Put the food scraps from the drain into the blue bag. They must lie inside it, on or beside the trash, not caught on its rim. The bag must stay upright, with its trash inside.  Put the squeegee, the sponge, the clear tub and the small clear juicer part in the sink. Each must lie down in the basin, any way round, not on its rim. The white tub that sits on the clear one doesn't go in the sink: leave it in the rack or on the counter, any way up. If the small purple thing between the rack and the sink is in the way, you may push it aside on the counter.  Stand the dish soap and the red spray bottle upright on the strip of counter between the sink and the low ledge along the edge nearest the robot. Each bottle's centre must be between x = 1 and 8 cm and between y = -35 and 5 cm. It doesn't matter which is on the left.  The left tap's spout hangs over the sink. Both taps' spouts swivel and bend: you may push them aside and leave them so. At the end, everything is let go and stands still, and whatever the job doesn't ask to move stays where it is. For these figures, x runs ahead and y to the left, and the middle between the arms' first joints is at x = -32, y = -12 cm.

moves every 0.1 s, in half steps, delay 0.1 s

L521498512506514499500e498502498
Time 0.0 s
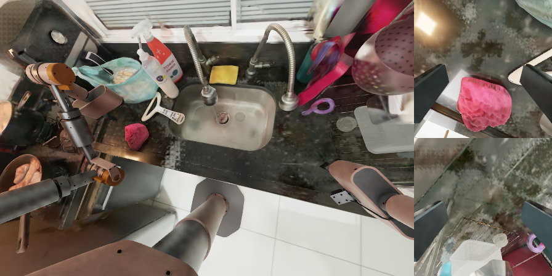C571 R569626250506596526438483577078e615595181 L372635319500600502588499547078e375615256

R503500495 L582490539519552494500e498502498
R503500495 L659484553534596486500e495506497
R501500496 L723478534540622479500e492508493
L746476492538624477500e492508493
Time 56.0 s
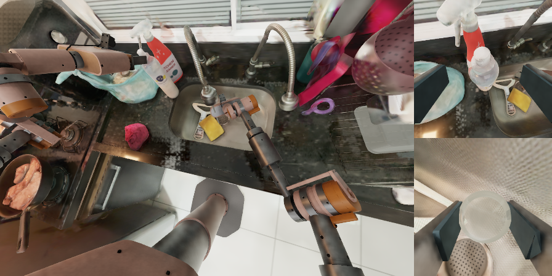C571 R485682345484582555596500529043e536603233 L423584343527571565592500462078e334576290

R500504500500500500519
R500500500500500500508
hold
hold
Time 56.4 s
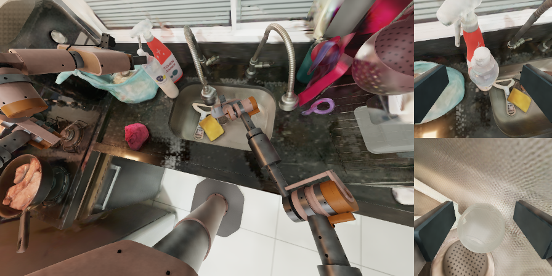C571 R485683345484582555596500529061e536603233 L423584343527571565592500462078e334576290

hold
R500488500
R500476500
R498470500
R500470500
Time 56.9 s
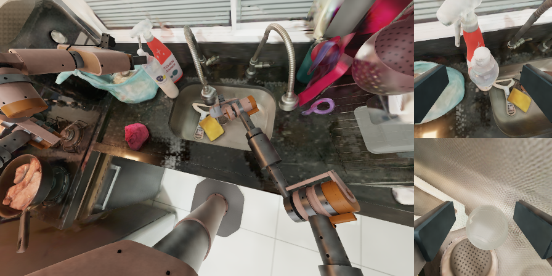C571 R484679344483582555596500529061e537603233 L423584343527571565592500462078e334576290

R500470502
R500470502
R500478500
R500476500500500500460
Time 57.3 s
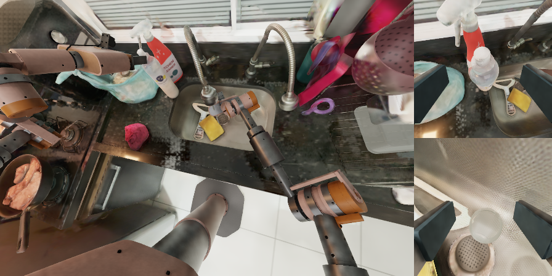C571 R483674344483582555596500529061e539602233 L423584343527571565592500462078e334576290

R500472502500500500460
R500468502502500500460
R500470500500500500473
R500470500500500500491
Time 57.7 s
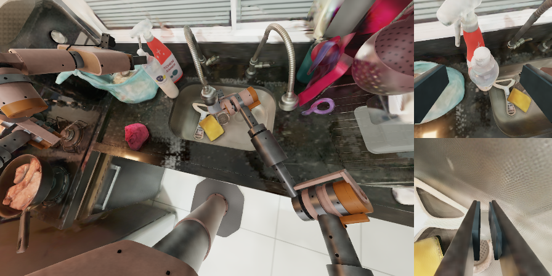C571 R484669344483582555596500529000e541602234 L423584343527571565592500462078e334576290

R500468502
R500468502
R500482502e497504497
R500494502e493506495
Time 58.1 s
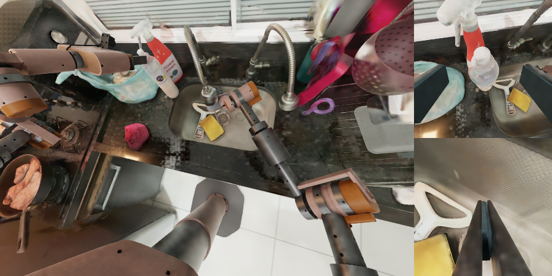C571 R484662345483582556596499529000e542601235 L423584343527571565592500462078e334576290

hold
hold
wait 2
R501500496e503504497
R507502486500502498500e506512488
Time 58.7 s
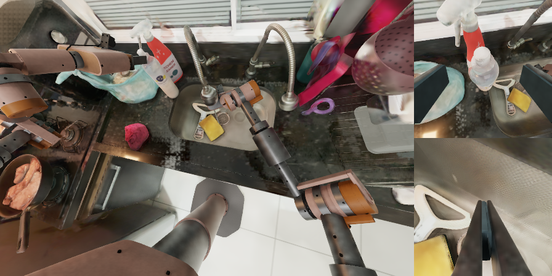C571 R484663345484582555596500529000e542602233 L423584343527571565592500462078e334576290

R516504472499506494500e508522480
R528504459500510490500e510532469
R542498450502516489500e513540458
R557490444504522489500e515546449
